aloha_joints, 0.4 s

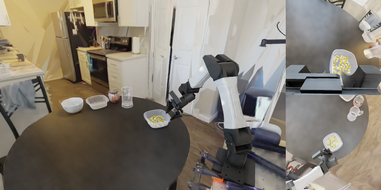R joints -42 123 73 -28 -48 -103, 380 -214 102, 60 45 -66, 78 -50 37, 55. Camera 52 578 625, 51 -76 -41, -83 -56 0
[-0.738, 2.139, 1.282, -0.494, -0.836, -1.800, 0.74]

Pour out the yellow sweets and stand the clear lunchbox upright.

[-0.699, 2.179, 1.257, -0.387, -0.825, -1.744, 0.74]
